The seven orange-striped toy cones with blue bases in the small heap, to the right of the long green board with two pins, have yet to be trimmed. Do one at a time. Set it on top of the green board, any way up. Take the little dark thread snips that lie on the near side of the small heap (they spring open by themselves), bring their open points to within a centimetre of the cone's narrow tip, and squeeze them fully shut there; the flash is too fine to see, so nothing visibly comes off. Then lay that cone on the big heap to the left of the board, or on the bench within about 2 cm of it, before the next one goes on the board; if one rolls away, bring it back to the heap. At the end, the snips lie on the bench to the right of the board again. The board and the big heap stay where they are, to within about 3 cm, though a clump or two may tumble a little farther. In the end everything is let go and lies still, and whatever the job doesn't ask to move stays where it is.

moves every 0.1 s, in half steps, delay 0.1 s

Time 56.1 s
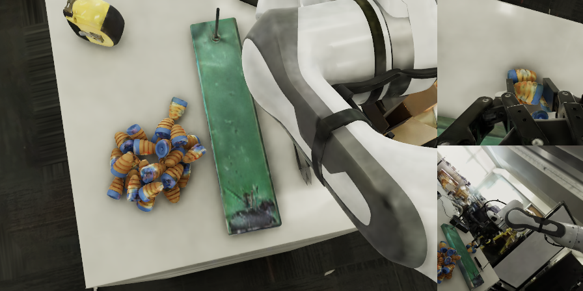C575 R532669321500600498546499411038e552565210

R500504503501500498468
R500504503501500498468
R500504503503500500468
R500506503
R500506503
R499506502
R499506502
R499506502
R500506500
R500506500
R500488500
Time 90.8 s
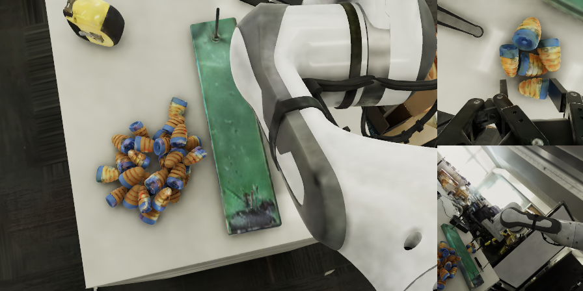C575 R534673321500600499441501581052e540566210

R499512512503502500460
R499510512502502501460
R498506509500502500466
R499506507500502500470
R499506507500502500470
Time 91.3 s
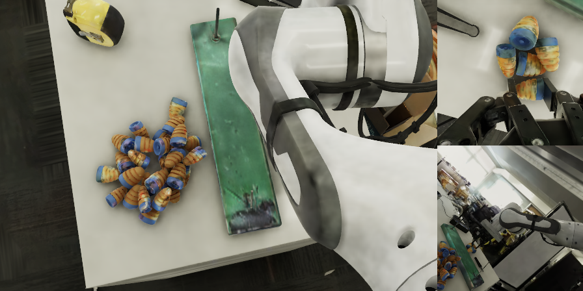C575 R534674322500600499441501581035e539566210

R499506507500500500470
R499506507
R499506507
R499506507
R499488507
R499470507
R496426505499474502490
R491386498499446502490
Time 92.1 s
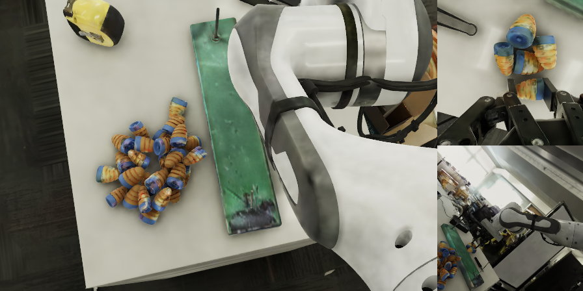C575 R534672323501600500441500581035e539565209

R478358480496402502490
R467342464494370501490
R445356441494350498490
R431376425494342498490
R414420409495338496490
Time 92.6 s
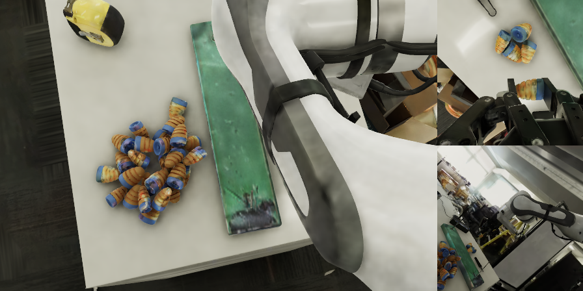C575 R525649323499600502402499521035e540558205

R404454396495336496490
R411504394494334495490
R420538401497334495490
R451578426500360497490
R477604446501386498490
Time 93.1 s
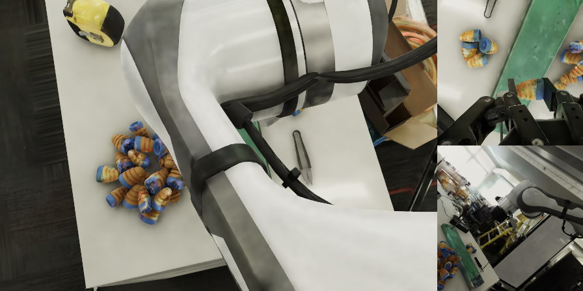C575 R507649311499600499423498436035e539551200

R500592464501428498490
R510572480501458498490
R510542490503476500490
R508520496504484498490
R507504498504488498490
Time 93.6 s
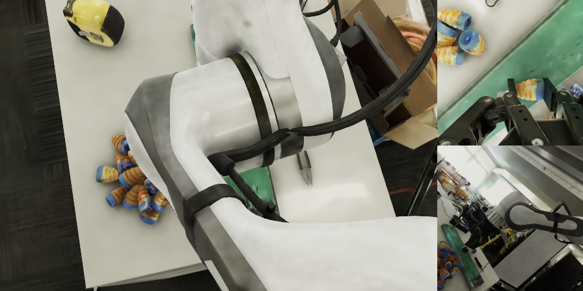C575 R504666305500600498450498413035e539554201

R504498498504490498490
R504494498503492500490
R504492498503492500490
R504490498503492500490
R504490498503492500490
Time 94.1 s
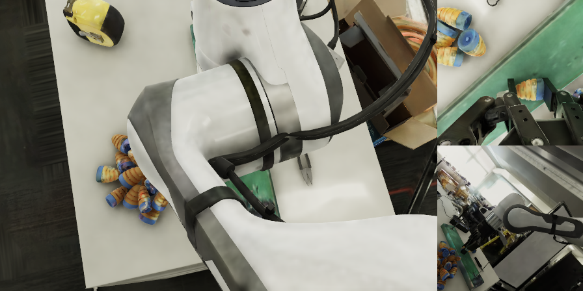C575 R504668305500600498451498413035e539554202

R504488498503492500490
R504488498503492500490
R505490497503494500490
R507490495
R505492494
R503492492
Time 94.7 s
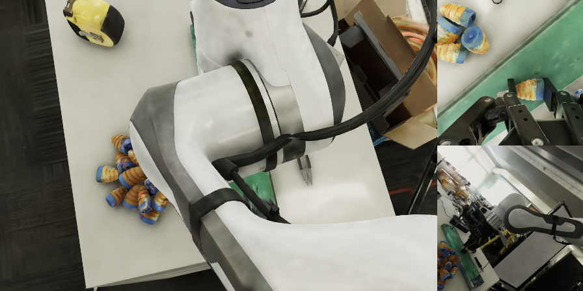C575 R505668306500600499454499411035e540554202

R502492494
R501494496
hold
hold
hold
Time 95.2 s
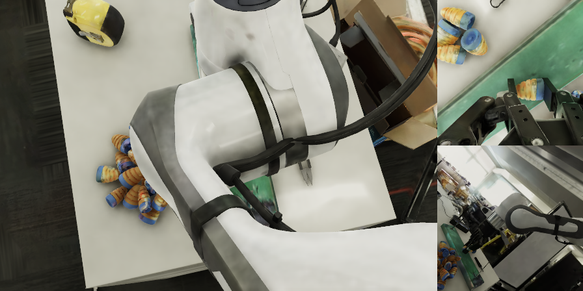C575 R505666305500600499454500411035e540553201

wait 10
R500508503
R500516503
R499514502500500500514
R499512502500500500513
R497496500500500500513
R499478502500500500512
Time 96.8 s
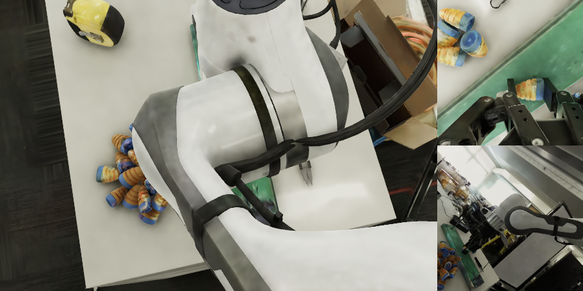C575 R505668305500600499454500411044e540552200

R516446492500518500500
R532414482500534500500
R573412456498570499492
R609424423496598499492
R631468402494618501494
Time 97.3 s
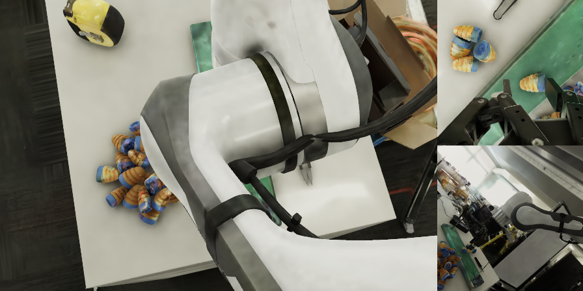C575 R513658305500600502432502426040e542548196

R637506391493624502500
R600546408496598502500
R563574430499570502500
R520572455500540503500
R497558472500522503500
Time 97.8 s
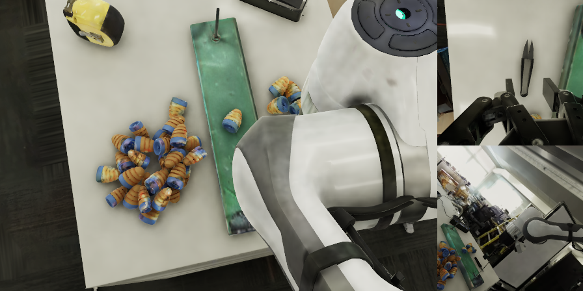C575 R534665292501600500403501475039e545541189

R487546487499512504500
R487540494500506503500
R487536500
R490534500
R490526500
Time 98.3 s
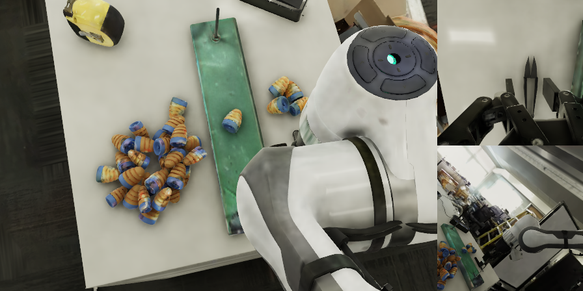C575 R533672290501600500402501479039e546542190

R492520501
R492514501
R492512501
R492508501
R492506501
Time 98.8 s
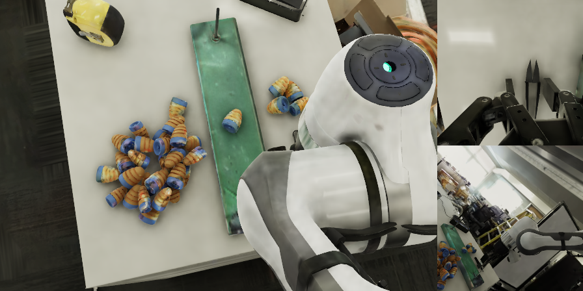C575 R533674290500600500402500479039e546543191

R490506500
R490506500
R492506501
R493504502
R494504501
R496504502
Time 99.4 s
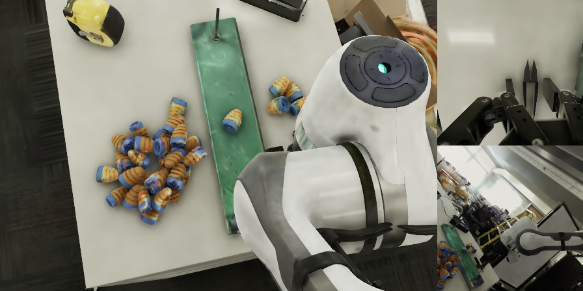C575 R533674290500600500402500479039e545543192

R497504500
R499504502
R499504502
R500500500497500500466
R503498500497500500466
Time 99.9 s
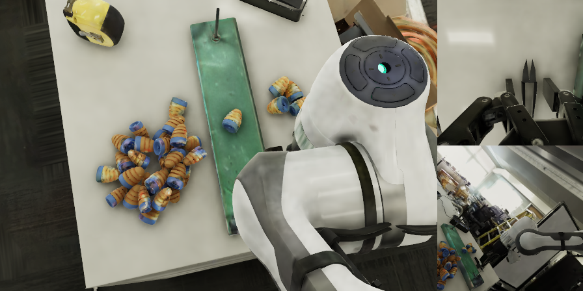C575 R532674290500600500402500480036e545543192

R503498500497500500469
R505500497497500500479
R504482495497500500488
R504468495497498500492
R488438516497498500492
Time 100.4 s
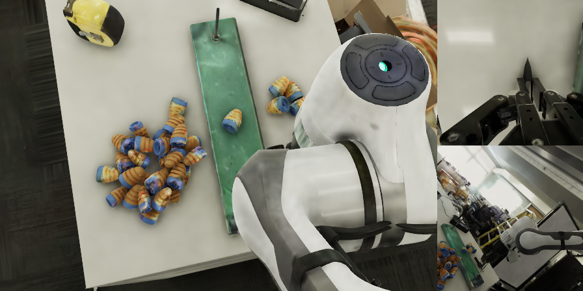C575 R532674290500600501402500480013e545543192

R471408533498498499492
R440402567
R415410591
R399436612
R394468625
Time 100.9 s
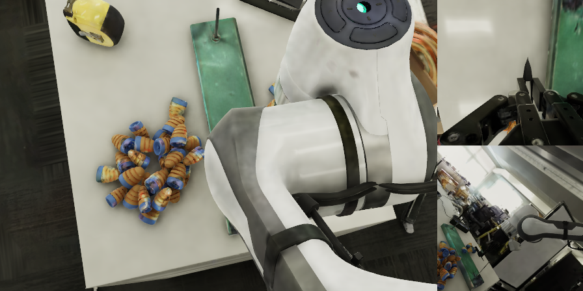C575 R523662300500600502402500479013e542545193

R405494624494500498490
R419508619494500498490
R448516594
R474516571
R499518543
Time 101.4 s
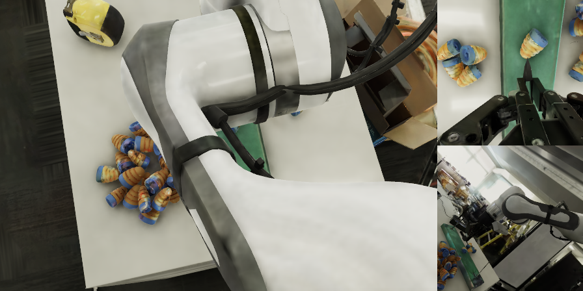C575 R504662317498600500402499479013e535560205

R513518523
R518510506
R520504498
R521496496
R520490498
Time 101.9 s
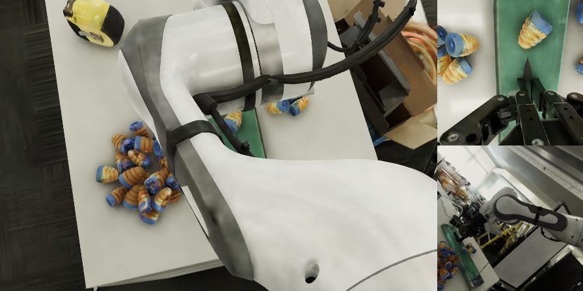C575 R503669320498600499402498479013e533567209

R520488498
R520488498
R520488498
R520488498
R520488498
R518488496
R512488494
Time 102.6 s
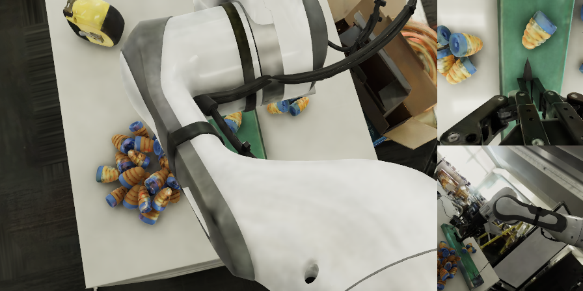C575 R504669321500600500402500479013e533567209

R505488494
R501488493
R499492492
R500494490
R500498490
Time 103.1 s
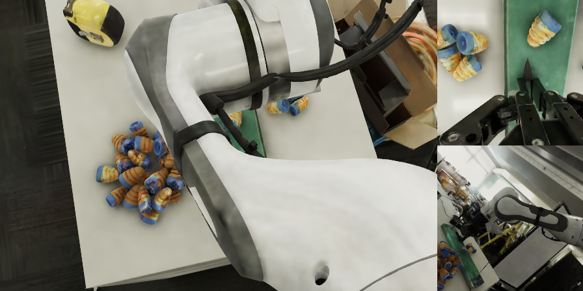C575 R505667321500600500402500479013e534566209

R502500494
R501502496
hold
hold
hold
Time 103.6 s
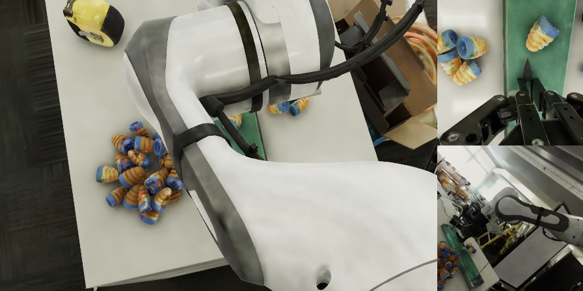C575 R505667320500600499402500479013e534565209

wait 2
R500500500
R501500496
R502502494
R502504491
R501506493
R499506494
R500504497
hold
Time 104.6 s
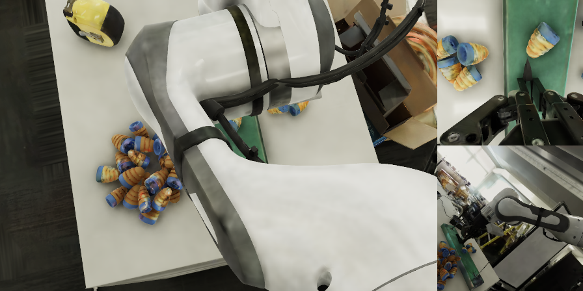C575 R506668318501600498402500479013e534565208

hold
R499500504
R499500504
R499502504
R499502504
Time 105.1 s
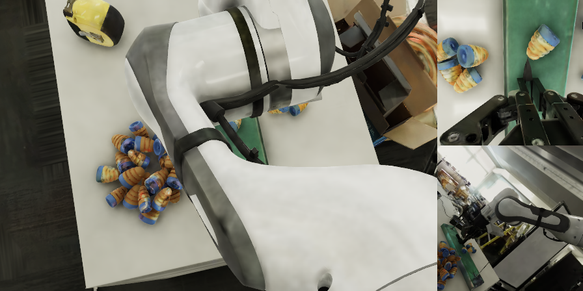C575 R506668318501600498402500479013e534564208

R499502504
hold
hold
hold
hold
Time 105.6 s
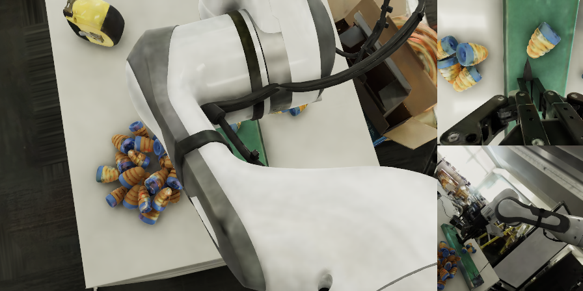C575 R506668318500600499402500479013e534564208

hold
R500502500500500500514
R500502500500500500505
R500502500500500500505
hold
hold
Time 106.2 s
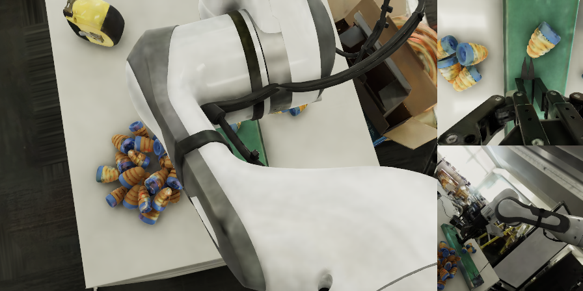C575 R506668318500600499402500479018e534564208

hold
R500502500500500500487
R500502500500500500487
R500502500500500500490
R500502500500500500492
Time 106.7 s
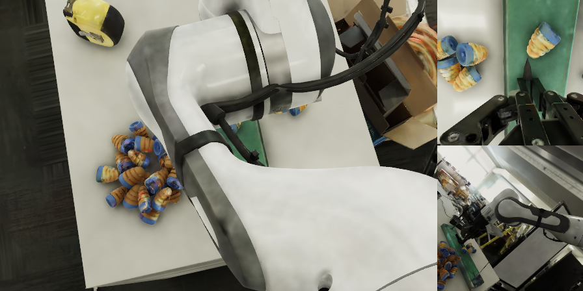C575 R506668318500600499402500479013e535564208

R500502500500500500492
R500502500500500500492
R500488500
R500472500
R521444476
R544420453
R578426414
R603440383
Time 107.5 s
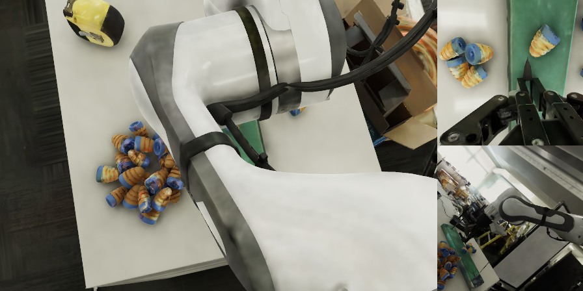C575 R508663317501600500402501480013e536560205

R616474360
R617504348
R594542368
R567566392499496504490
R535566433501496506490
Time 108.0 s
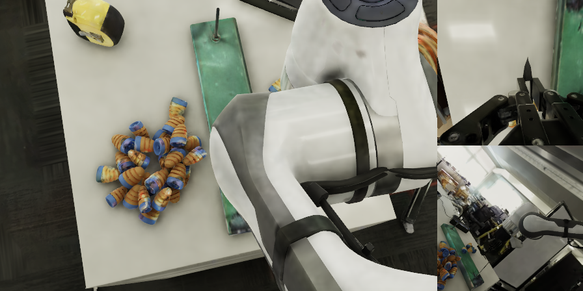C575 R531664294502600499402502481013e544543192

R512556466501496506490
R499536492502496504490
R495520506
R495512516
R495512519
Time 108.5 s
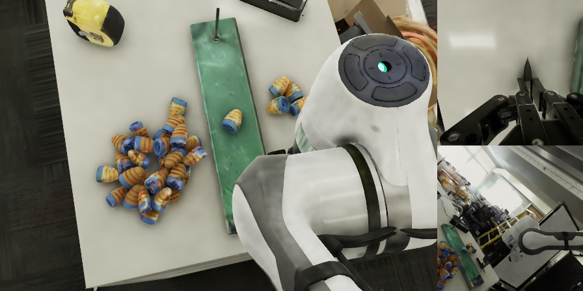C575 R533672288501600499402501481013e545542190

R495510519
R497510520
R497506520
R497504520
R497502520
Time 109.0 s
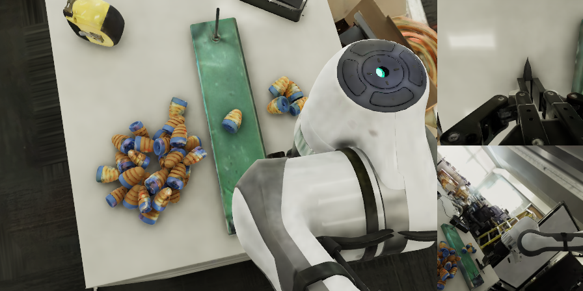C575 R532674288501600499402501481013e545542190

R497502520
R497502520
R496502518
R496502515
R495502509
R496502505
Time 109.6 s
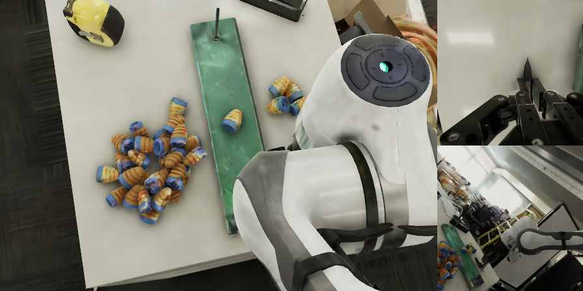C575 R532674290500600500402500479013e545543191

hold
hold
R500502497
R501502496
R501502496497500500527
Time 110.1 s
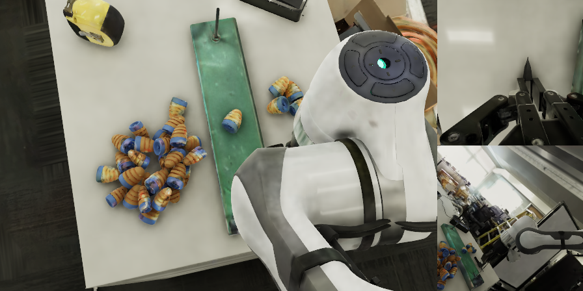C575 R532674291500600500402500479013e545543192

R501502496497500500527
R501484496497500500525
R501464498498500499516
R479426511500524500507
R455390521500546500500
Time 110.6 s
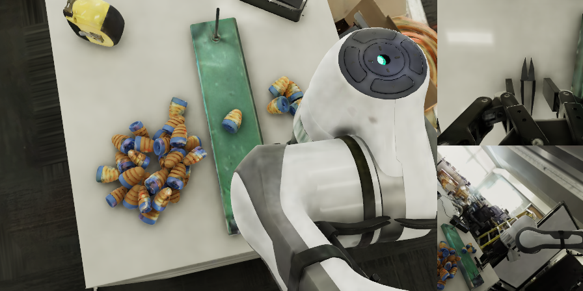C575 R532673291500600499402500480040e544543192

R409388541500578500509
R374398556501602498509
R366440560500600497506
R372480562500590497500
R418520550498562499500
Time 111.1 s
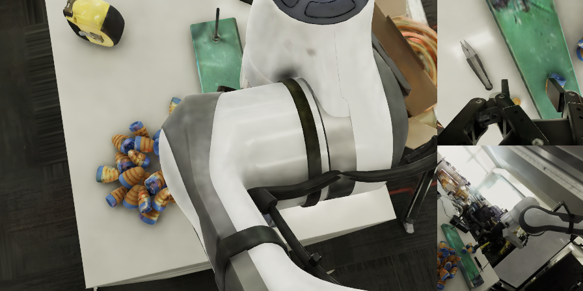C575 R510657299499600500405499531049e537544192

R459542539498538499500
R493544525498522499500
R508534516500514497500
R509522512501510498500
R503518510503508500500
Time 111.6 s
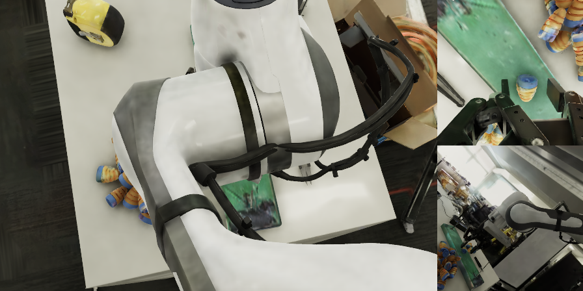C575 R505665303500600498410501544049e533551198

R501514508503506500500
R500512510504506501500
R500508510506506499500
R500502510506506499500
R500498510506506499500
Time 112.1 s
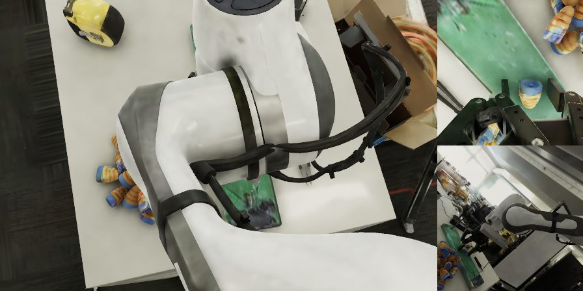C575 R505669303500600497410501544049e532552199

R501494511506506499500
R501492511506506499500
R501492511506506499500
R503494510506506499500
R502494507504506501500
R503496502
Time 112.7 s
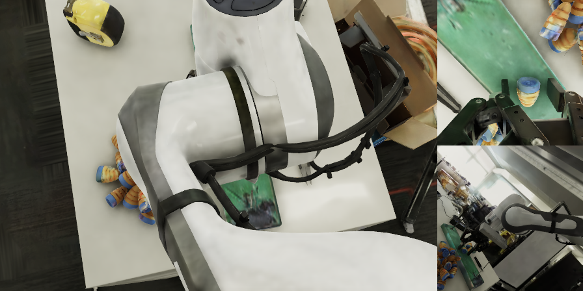C575 R505668304500600498411500545049e532553199

R503498500
R502498497
R504498495
R504498495
R504498495
R504498495
R504498495
R502498494
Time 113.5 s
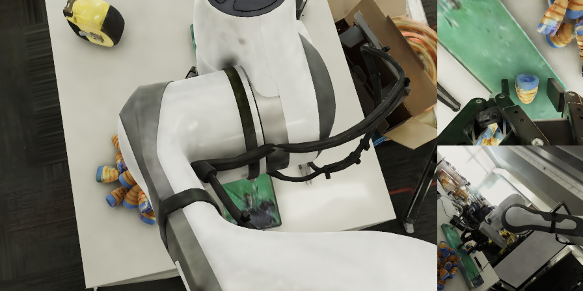C575 R505668305499600499412500547049e532553199

R501498496
R499498494
R500496497
R500496497
hold
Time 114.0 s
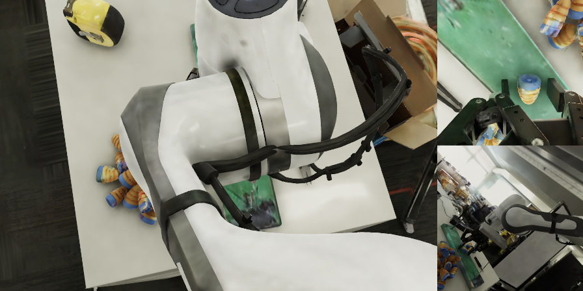C575 R505668304500600499412500547049e532552199

hold
hold
hold
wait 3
R502502501500500500460
R502502501500498500460
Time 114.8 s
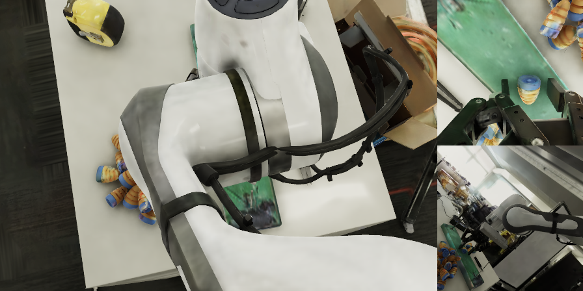C575 R505668304499600499412500547047e533552199

R502502501500498500460
R500500500500498500470
R499486502500498500479
R499470502500500500480
R474436507500486500480
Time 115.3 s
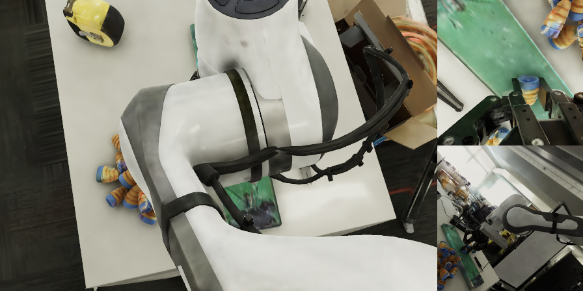C575 R505668304499600500411500547025e533552199

R450408512500472500490
R404412521498446499490
R368428528497428498490
R343470537495414496490
R333512547495410496490
